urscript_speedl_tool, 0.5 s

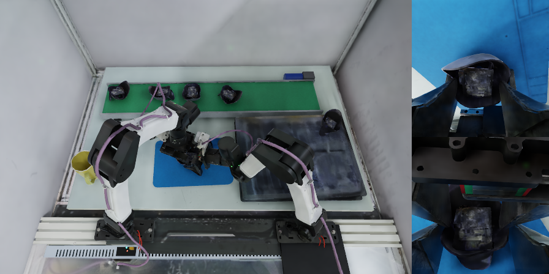R -79 920 447, -92 25 30, 31 -1 95, 76. L -86 902 448, -7 100 -1, 34 3 94, 55. Camera 950, -2 86 50, 100 2 0

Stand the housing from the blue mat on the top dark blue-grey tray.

speedl(in_tool([0.053, 0.000, -0.015, 0.00, 0.00, 0.00]), a=5) # right
rq_move(68) # right
speedl(in_tool([0.113, -0.057, -0.056, 0.02, -0.01, -0.31]), a=5) # left
rq_move(86) # left
